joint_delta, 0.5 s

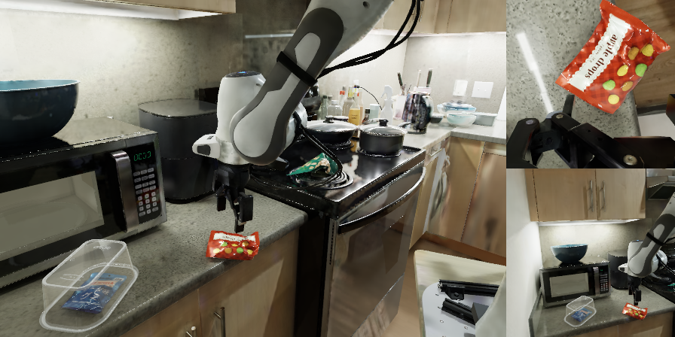R joints -7 18 -2 -131 -5 158 -56, 565 -93 94, 13 -8 -99, -79 59 -15, 88. Camera 254 519 475, 36 -87 -34, -93 -38 0

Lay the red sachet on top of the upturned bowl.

R488544490538565449626501
